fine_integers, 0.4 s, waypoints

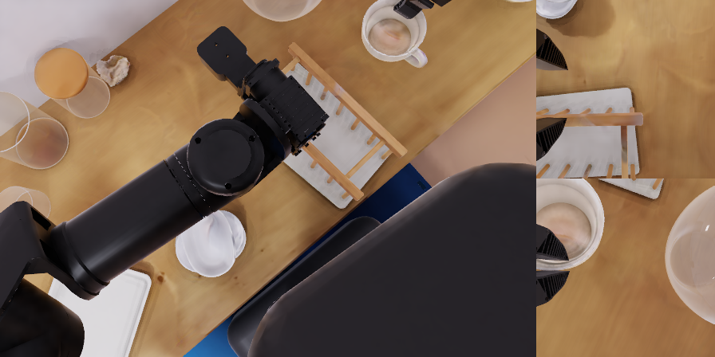R 332 -409 125, 18 9 -98, 43 -91 0, 10. L 298 -95 139, 10 -2 -99, 6 -100 3, 51. Camera 159 24 887, 12 -9 -99, -63 -78 0
33157,-40883,12497,-30035,-6698,-3098,1029,29824,-9476,13925,31142,899,1571,5066

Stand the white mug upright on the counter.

33720,-42353,10771,-30006,-6634,-3339,0,28396,-11536,13018,31377,1421,492,4465
